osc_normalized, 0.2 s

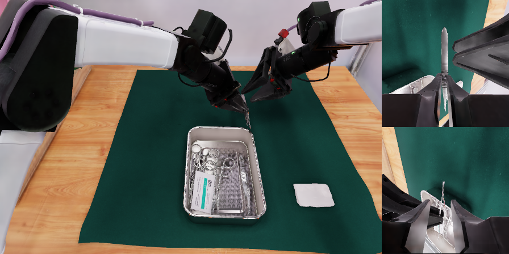R 444 -144 107, 31 69 -66, 0 -69 -72, 31. L 403 -121 97, 30 -66 -69, 1 -72 69, 9. Camera -69 -10 494, 71 2 -70, 2 -100 -1

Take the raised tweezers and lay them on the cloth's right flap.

[0.002, 0.029, -0.027, -0.006, 0.002, 0.001, 0.29, 0.002, 0.001, -0.001, 0.003, -0.002, 0.003, 1.00]
